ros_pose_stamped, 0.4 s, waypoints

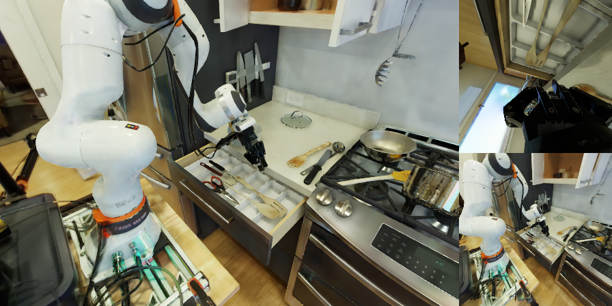R 507 -53 56, 8 -58 -81, 93 34 -15, 31. Camera -47 -517 627, 52 63 -58, 76 -65 -3
pose: {position: {x: 0.5071, y: -0.0531, z: 0.0564}, orientation: {x: 0.527, y: 0.792, z: -0.231, w: 0.204}}
gripper: {position: 0.0311}

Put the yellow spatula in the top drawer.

pose: {position: {x: 0.6157, y: -0.1943, z: 0.0824}, orientation: {x: 0.447, y: 0.860, z: -0.141, w: 0.203}}
gripper: {position: 0.0334}
